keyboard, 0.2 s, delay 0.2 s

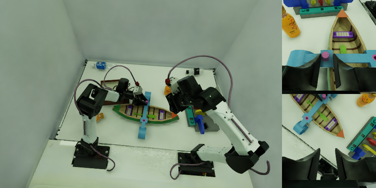R 186 669 379, -34 83 45, 81 0 59, 37. L 53 855 520, 97 18 -16, -16 -2 -99, 29. Camera 944, 2 83 56, 100 -2 0

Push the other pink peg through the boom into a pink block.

L> a27 r8 w6 k11 q6 j4
